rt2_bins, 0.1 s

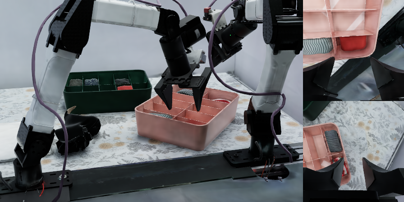R 340 -306 187, 72 30 -62, 50 -85 18, 44. L 119 -118 129, 12 -35 -93, -70 -69 17, 88. Camera -862 207 539, 91 -21 -36, -23 -97 0

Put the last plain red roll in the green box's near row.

0 128 128 128 128 128 128 127 127 127 126 129 128 128 2
